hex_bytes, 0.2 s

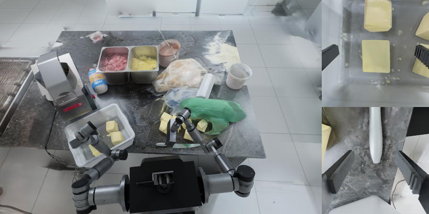R 3 1223 524, -26 97 2, -6 0 -100, 50. L -507 1122 490, -23 91 34, 83 0 56, 91. Camera 1313, -2 83 55, 100 3 0

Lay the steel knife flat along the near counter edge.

done
